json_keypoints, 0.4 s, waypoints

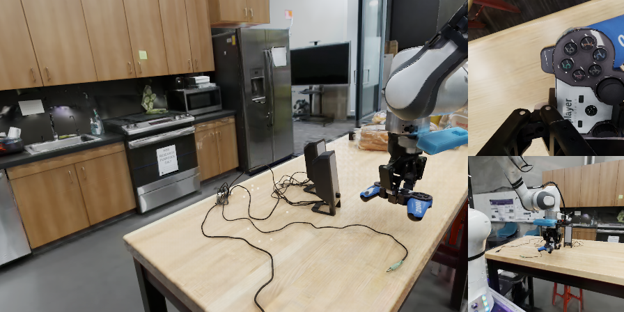R 403 -124 72, -2 1 -100, 12 99 0, 51. Camera 66 550 413, 81 -50 -30, -54 -84 -8
{"arm": {"points": [405.3, -125.3, 191.6, 398.8, -159.8, 71.5, 407.1, -89.2, 71.8]}}

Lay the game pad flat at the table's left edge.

{"arm": {"points": [408.4, 42.7, 199.0, 406.3, 27.9, 79.0, 409.9, 58.7, 79.1]}}
